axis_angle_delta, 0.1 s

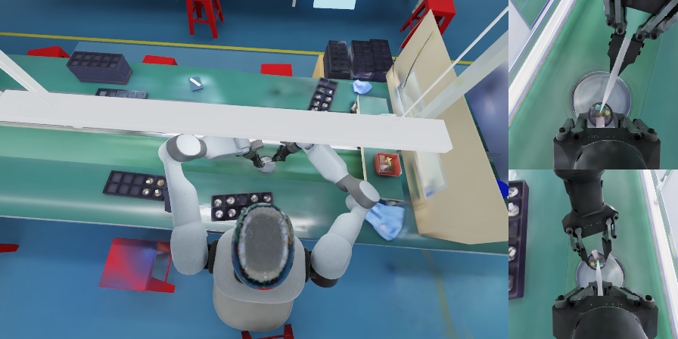R 550 -51 92, 1 45 -89, 100 -1 0, 9. L 548 12 38, 13 -36 -93, -94 -34 0, 41. Camera -34 18 1237, 41 2 -91, 8 -100 1

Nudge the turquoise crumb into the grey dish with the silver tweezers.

right position: -0.1 0.2 -0.6; rotation: 0.26 0.93 -0.26 0.2; gripper: 0.0
left position: 0.0 0.0 0.0; rotation: 0.46 0.12 0.88 0.1; gripper: 2.8
